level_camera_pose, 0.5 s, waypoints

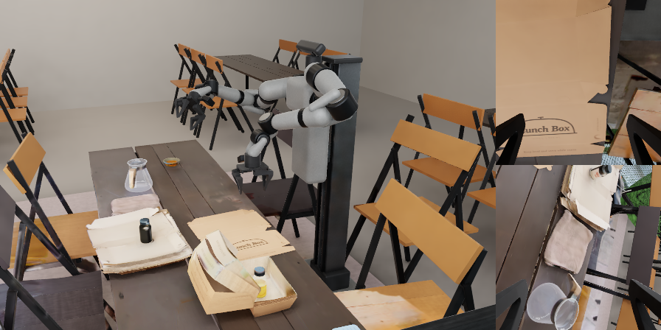R -254 516 1931, -24 64 -73, -52 -72 -46, 86. L 17 684 1616, 0 100 -2, 94 0 34, 89. Camera 821, 0 34 94, 100 0 0
R436629733476564427448428454086 L504671654500600498594500534089

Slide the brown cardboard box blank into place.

R432636717483562424425441469086 L503671654
